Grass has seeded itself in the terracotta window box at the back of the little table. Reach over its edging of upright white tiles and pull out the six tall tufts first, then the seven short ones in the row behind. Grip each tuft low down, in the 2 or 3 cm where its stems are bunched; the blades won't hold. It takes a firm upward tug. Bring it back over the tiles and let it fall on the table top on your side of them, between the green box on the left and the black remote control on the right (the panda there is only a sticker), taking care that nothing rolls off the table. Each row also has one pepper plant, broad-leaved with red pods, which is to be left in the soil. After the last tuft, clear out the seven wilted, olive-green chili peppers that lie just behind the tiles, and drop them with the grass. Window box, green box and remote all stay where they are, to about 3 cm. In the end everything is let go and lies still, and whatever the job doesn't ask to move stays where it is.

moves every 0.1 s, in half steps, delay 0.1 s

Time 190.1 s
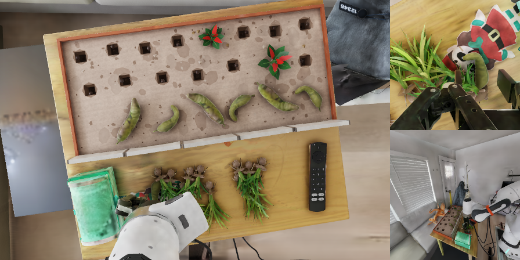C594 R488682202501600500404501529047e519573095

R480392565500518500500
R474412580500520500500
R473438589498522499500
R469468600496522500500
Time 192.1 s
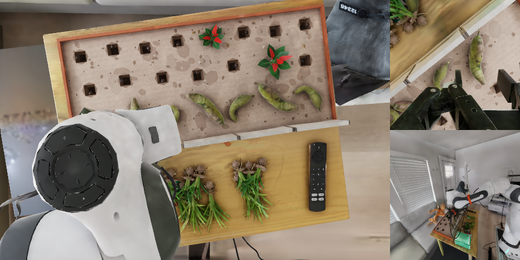C594 R476661240498600501414498551047e518577127

R493510524499506495500
R495510520499506495500
R494510518499504495500
R495508516500504493500
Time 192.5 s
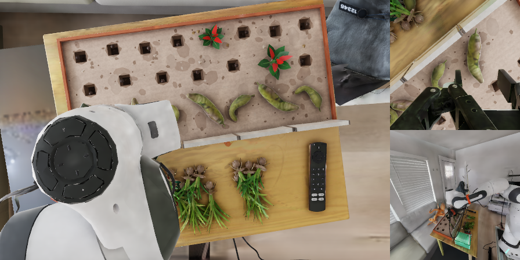C594 R476662242498600500414498551047e517578129

R494508515499504495500
R496508511
R498504508
hold
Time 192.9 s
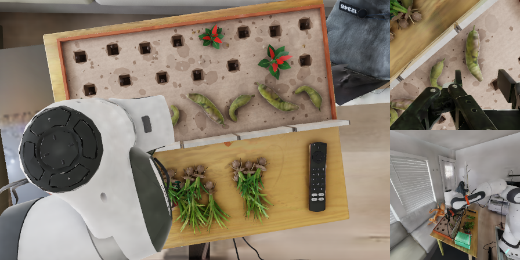C594 R475663243500600500415500553047e517579131

hold
R502496497
R502496497
R503498495
